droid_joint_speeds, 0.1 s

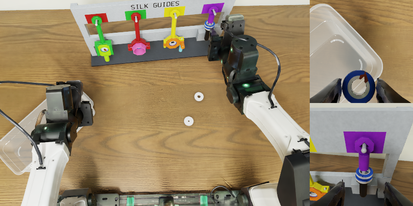R joints 12 91 57 15 6 1, 487 -165 243, 94 10 -32, 10 -100 -1, 40. L joints 2 66 42 -33 1 0, 292 263 130, 54 2 -84, 5 -100 0, 33. Camera 43 39 904, 32 -1 -95, -2 -100 0

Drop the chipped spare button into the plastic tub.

[0.00, 0.00, 0.00, 0.00, 0.00, 0.00, 0.58, 0.32, 0.26, 0.13, 0.11, -0.03, -0.06, 1.00]
